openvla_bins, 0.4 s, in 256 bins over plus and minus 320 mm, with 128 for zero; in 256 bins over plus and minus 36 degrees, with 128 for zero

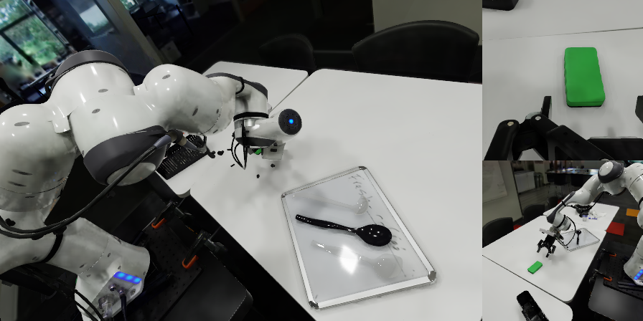R 73 -74 986, -17 7 98, 76 -63 17, 88. Camera 684, -40 -66 -64

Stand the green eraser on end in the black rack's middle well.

129 131 138 127 125 126 255
